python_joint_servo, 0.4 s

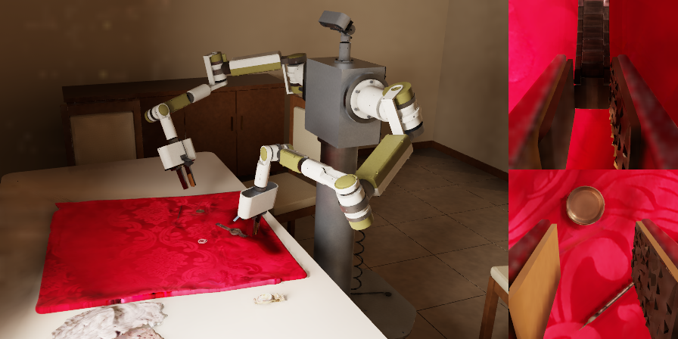R joints -11 61 -60 109 81 -93, 524 -209 107, -22 36 -91, 86 50 -1, 30. L joints 25 62 -110 -61 75 -19, 384 118 39, 9 -19 -98, -90 -43 0, 14. Camera 943 1678 867, -32 -88 -34, -94 34 0
right.servo_j([-0.195, 1.063, -1.049, 1.910, 1.416, -1.618])
right.gripper.move(0.030)
left.servo_j([0.442, 1.078, -1.928, -1.065, 1.314, -0.338])
left.gripper.move(0.014)

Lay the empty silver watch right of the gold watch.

left.servo_j([0.371, 1.094, -1.936, -1.138, 1.360, -0.356])
left.gripper.move(0.000)
